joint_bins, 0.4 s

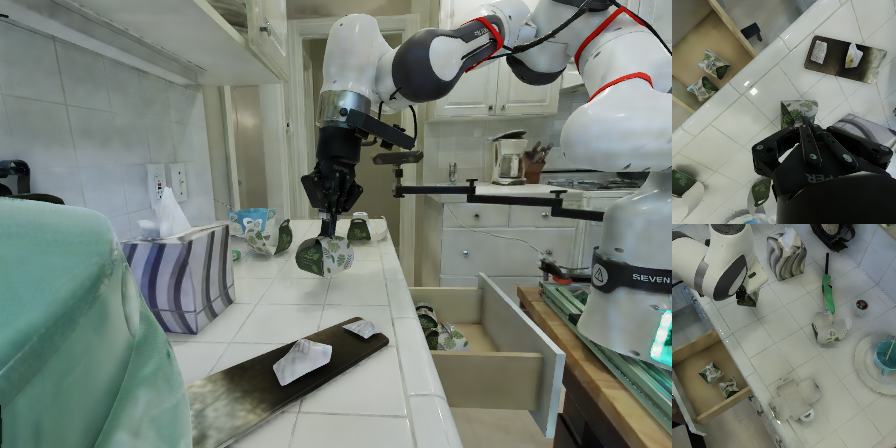R joints -98 48 99 -137 -49 128 70, 501 18 326, 13 19 -97, 60 76 23, 2. Camera 428 550 450, 11 -97 -21, -99 -11 -2

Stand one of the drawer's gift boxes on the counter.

143 124 114 132 125 137 135 1
